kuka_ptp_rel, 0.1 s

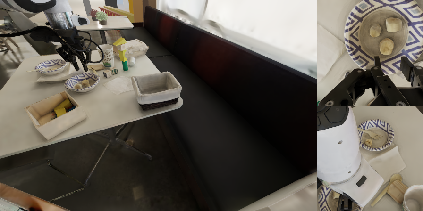R joints 4 20 -6 -127 4 147 -19, 552 -24 83, 0 0 -100, -23 97 0, 37. Camera 113 -508 381, 71 17 -69, 27 -96 3

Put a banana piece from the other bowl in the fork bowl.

PTP_REL {A1 -0.33, A2 1.19, A3 0.38, A4 -0.17, A5 0.09, A6 1.40, A7 -1.25}
GRIP(38.1)
